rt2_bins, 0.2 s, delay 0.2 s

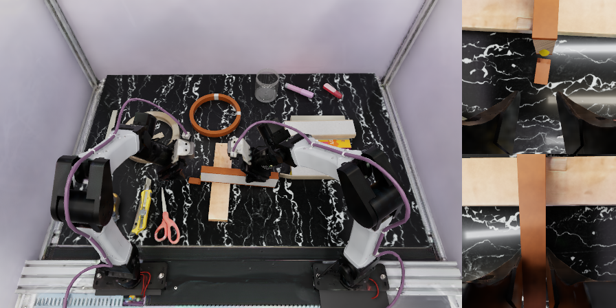R 292 -26 55, 3 68 -73, 100 -5 -1, 22. L 306 175 70, 4 -72 -69, -100 -2 -3, 45. Camera -174 7 949, 52 2 -85, 1 -100 -2

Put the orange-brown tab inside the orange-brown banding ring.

0 128 128 128 128 128 128 255 129 128 128 128 127 127 124
